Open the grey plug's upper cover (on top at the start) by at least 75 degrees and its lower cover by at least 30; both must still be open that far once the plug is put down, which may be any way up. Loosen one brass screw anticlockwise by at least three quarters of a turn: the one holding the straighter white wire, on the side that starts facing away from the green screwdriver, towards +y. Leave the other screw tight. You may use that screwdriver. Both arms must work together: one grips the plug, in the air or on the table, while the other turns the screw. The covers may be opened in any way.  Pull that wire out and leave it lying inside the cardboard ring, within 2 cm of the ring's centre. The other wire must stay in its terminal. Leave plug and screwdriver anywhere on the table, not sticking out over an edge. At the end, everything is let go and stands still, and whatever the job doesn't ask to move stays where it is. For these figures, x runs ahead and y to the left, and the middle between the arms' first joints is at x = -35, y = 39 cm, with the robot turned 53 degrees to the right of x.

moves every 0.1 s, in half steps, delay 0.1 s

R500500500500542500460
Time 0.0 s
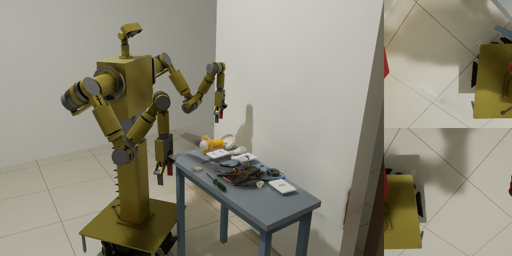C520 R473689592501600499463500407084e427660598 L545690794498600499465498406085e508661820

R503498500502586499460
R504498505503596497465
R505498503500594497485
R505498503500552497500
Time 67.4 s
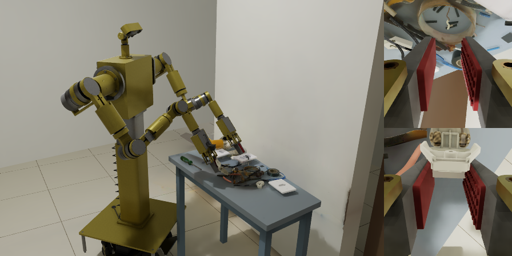C520 R533699643549585482464501407023e440658613 L568696685550575457549516586020e504657791

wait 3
R503506497500502497490e494506500
R506520489498506494490e486518505
R510540481494510490490e475532514
R511552479490512485490e465542520
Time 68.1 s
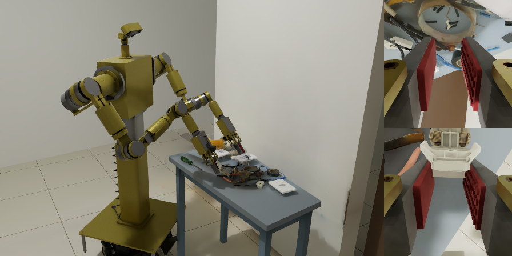C520 R535702641552583479461501408023e437660615 L568696685550575457549516586020e504657791

R507558481487512485490e459544526
R502556487485510483490e457544527
R499546496487506485490e459538523
R494536502491502489490e465530518
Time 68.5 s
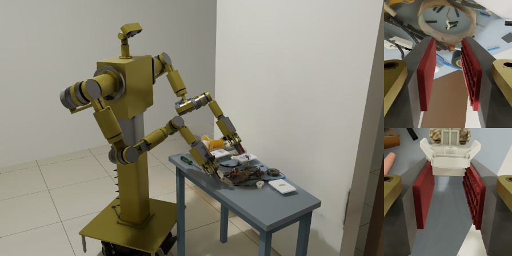C520 R537713637560573467454497411023e429669619 L568696685550575457549516586020e504657791

R495522504495500494490e475518511
R497510503e490508504
hold
hold
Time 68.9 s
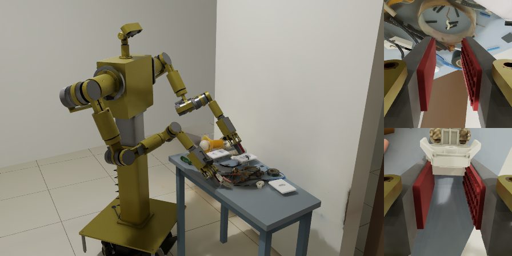C520 R536717638562569464453496412023e425672622 L568696685550575457549516586020e504657791

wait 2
R500500500500500500532
R500500500500500500532
R500500500500500500529
R500500500500500500511
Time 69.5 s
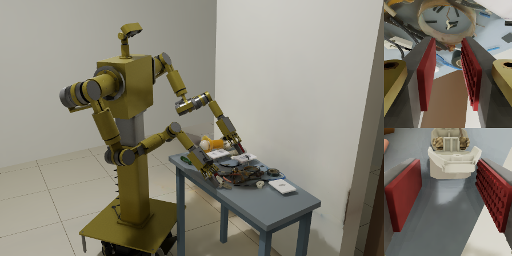C520 R536717638562569464453496412047e425672622 L568696685550575457549516586020e504657791

hold
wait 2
R488480505
R478460511
R468440521e482518540
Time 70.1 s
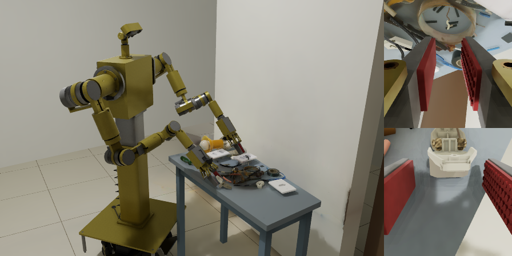C520 R534714639562569464453496412052e425672623 L568696685550575457549516586020e504657791

R457424527e478522557
R458436529
R470446524
R484468512
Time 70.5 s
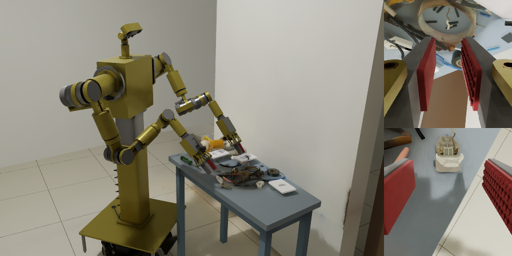C520 R526700643562569464453496412052e423675630 L568696685550575457549516586020e504657791

R497490505e492506515
Re491506514
hold
hold
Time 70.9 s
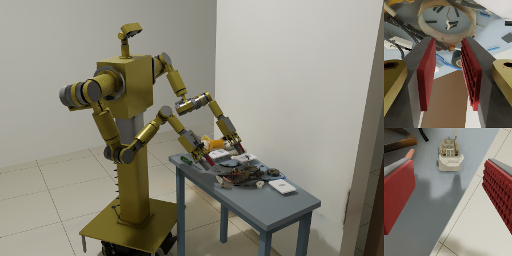C520 R525697645563569464453496412052e423675633 L568696685550575457549516586020e504657791

hold
hold
hold
hold
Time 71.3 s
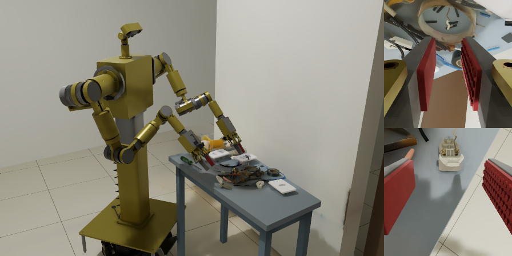C520 R525697645563569464453496412052e422675633 L568696685550575457549516586020e504657791

hold
hold
hold
hold
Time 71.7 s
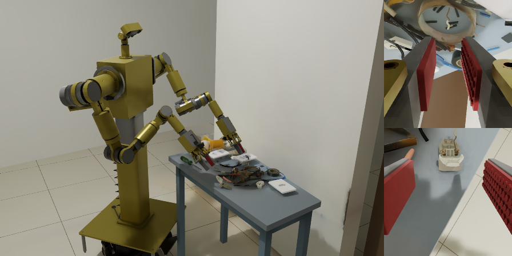C520 R525697645563569464454496412052e422675633 L568696685550575457549516586020e504657791

hold
hold
hold
hold
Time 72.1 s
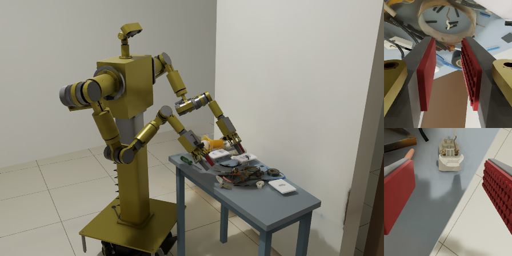C520 R525697645563569464454496412052e422675633 L568696685550575457549516586020e504657791

done
